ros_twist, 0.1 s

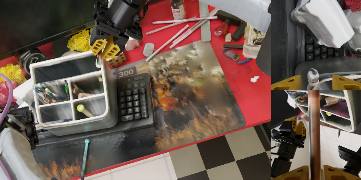R 307 159 258, -14 74 -66, -25 -67 -70, 10. L 254 410 139, 52 26 -81, 85 -11 51, 27. Camera -110 45 735, 53 11 -84, -21 -94 -26

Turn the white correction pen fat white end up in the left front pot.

right_twist: {linear: {x: 0.046, y: 0.003, z: 0.051}, angular: {x: 0.30, y: 0.26, z: -0.10}}
right_gripper: {position: 0.000}
left_twist: {linear: {x: 0.005, y: -0.006, z: -0.012}, angular: {x: 0.00, y: 0.00, z: 0.00}}
left_gripper: {position: 0.026}
